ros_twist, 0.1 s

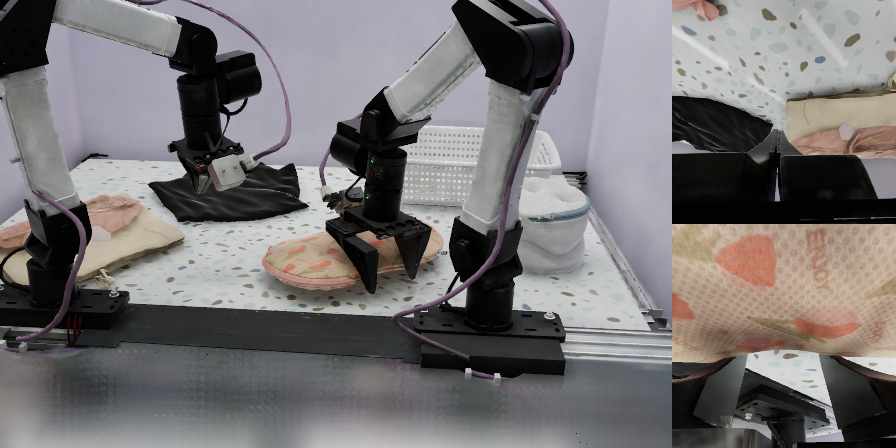R 131 -166 24, 7 9 -99, 70 -72 -2, 82. L 221 144 126, 13 -3 -99, -66 74 -11, 0. Camera -948 -181 547, 92 8 -37, 9 -100 1

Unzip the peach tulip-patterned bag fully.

right_twist: {linear: {x: 0.029, y: 0.123, z: 0.001}, angular: {x: 0.00, y: 0.00, z: -0.10}}
right_gripper: {position: 0.083}
left_twist: {linear: {x: 0.000, y: 0.000, z: 0.000}, angular: {x: 0.00, y: 0.00, z: 0.00}}
left_gripper: {position: 0.000}
